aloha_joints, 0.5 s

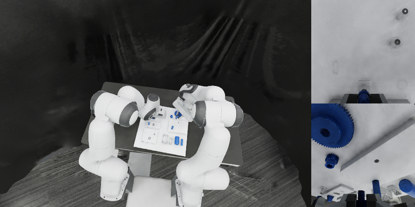R joints -6 27 6 -122 32 112 71, 449 -154 86, -49 52 -70, -73 -68 0, 11. L joints -15 23 -9 -139 10 161 17, 438 40 49, 0 0 -100, -9 -100 0, 12. Camera -155 -14 1215, 53 3 -85, 10 -100 2
[-0.257, 0.398, -0.159, -2.421, 0.181, 2.808, 0.294, 0.15, -0.096, 0.477, 0.107, -2.129, 0.552, 1.950, 1.234, 0.14]

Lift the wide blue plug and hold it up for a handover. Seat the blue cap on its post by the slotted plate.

[-0.257, 0.398, -0.159, -2.421, 0.181, 2.805, 0.294, 0.00, -0.096, 0.484, 0.107, -2.119, 0.550, 1.945, 1.234, 0.00]
